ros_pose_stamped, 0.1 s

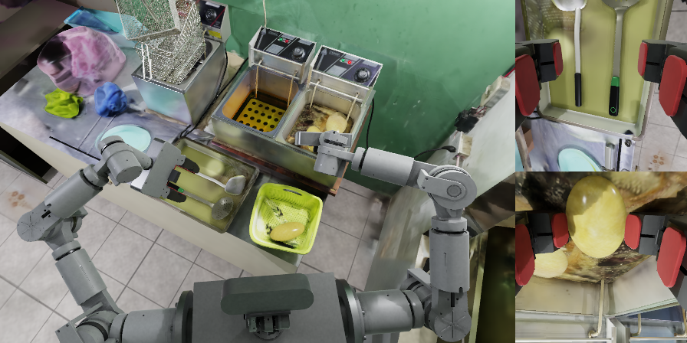R 660 -255 210, 55 -8 -83, 15 99 0, 60. L 515 270 190, 21 -20 -96, -82 50 -29, 106. Camera -14 12 1239, 47 -2 -88, -7 -100 -2
right_pose: {position: {x: 0.6598, y: -0.2550, z: 0.2100}, orientation: {x: 0.071, y: 0.955, z: -0.021, w: 0.287}}
right_gripper: {position: 0.0603}
left_pose: {position: {x: 0.5145, y: 0.2699, z: 0.1901}, orientation: {x: -0.478, y: 0.866, z: -0.139, w: 0.047}}
left_gripper: {position: 0.1058}

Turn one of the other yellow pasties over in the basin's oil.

right_pose: {position: {x: 0.6604, y: -0.2551, z: 0.2087}, orientation: {x: 0.070, y: 0.955, z: -0.021, w: 0.287}}
right_gripper: {position: 0.0365}
left_pose: {position: {x: 0.5147, y: 0.2698, z: 0.1900}, orientation: {x: -0.478, y: 0.866, z: -0.139, w: 0.047}}
left_gripper: {position: 0.1060}
